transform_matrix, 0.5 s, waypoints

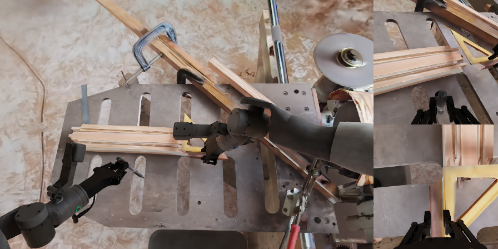R 398 -20 81, 3 36 -93, 100 -5 1, 18. L 350 212 132, 68 -51 -53, -35 -86 38, 15. Camera 140 -3 863, 42 4 -91, 2 -100 -4
right matrix: 0.045 0.998 0.033 0.398 0.931 -0.054 0.360 -0.020 0.361 0.015 -0.932 0.081; gripper: 0.018
left matrix: 0.646 -0.346 0.680 0.350 0.075 -0.858 -0.508 0.212 0.760 0.380 -0.528 0.132; gripper: 0.015

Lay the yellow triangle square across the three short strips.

right matrix: 0.046 0.999 0.028 0.408 0.930 -0.053 0.364 -0.101 0.365 0.009 -0.931 0.073; gripper: 0.000
left matrix: 0.854 -0.297 0.426 0.350 -0.051 -0.864 -0.501 0.220 0.517 0.407 -0.753 0.118; gripper: 0.010
